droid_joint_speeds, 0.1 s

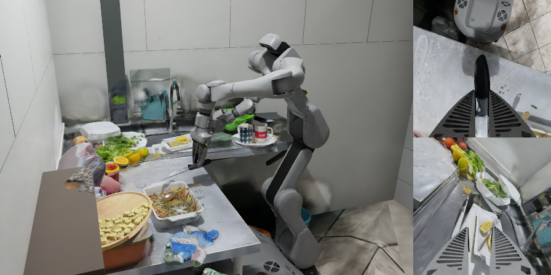R joints -107 -36 -19 -159 -4 -57 -46, 316 -286 80, 81 -32 -48, 7 -77 63, 49. L joints -44 62 106 -117 15 -15 -71, 478 183 106, 15 -4 -99, -30 95 -8, 26. Camera 986 1682 810, -33 -88 -34, -94 35 0

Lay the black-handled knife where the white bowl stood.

[0.00, 0.00, 0.00, 0.00, 0.00, 0.00, 0.00, 0.59, -0.06, 0.42, 0.10, -0.30, -0.06, 0.82, -0.14, 1.00]
